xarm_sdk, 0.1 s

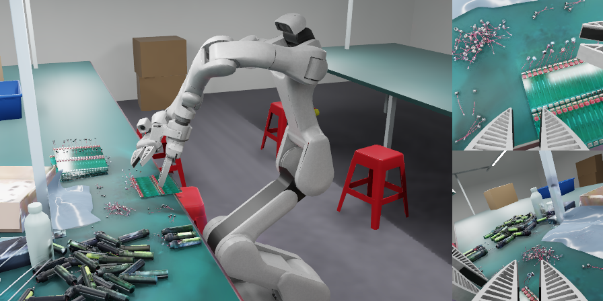R 374 -205 109, 50 84 -22, 78 -54 -30, 29. L 307 -104 68, 32 -9 -94, -27 -96 0, 38. Base. Camera 691 1630 830, -33 -88 -34, -94 35 0
right.set_servo_cartesian([374.2, -204.6, 109.1, -125.5, -68.2, 2.9])
right.set_gripper_position(207)
left.set_servo_cartesian([307.5, -103.9, 68.2, -179.9, -19.5, -15.6])
left.set_gripper_position(268)
base.move(0.0, 0.0, 0.0)

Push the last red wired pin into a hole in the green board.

right.set_servo_cartesian([373.5, -206.6, 112.3, -125.4, -68.2, 2.9])
right.set_gripper_position(213)
left.set_servo_cartesian([307.2, -104.4, 69.3, -179.9, -19.5, -15.6])
left.set_gripper_position(272)
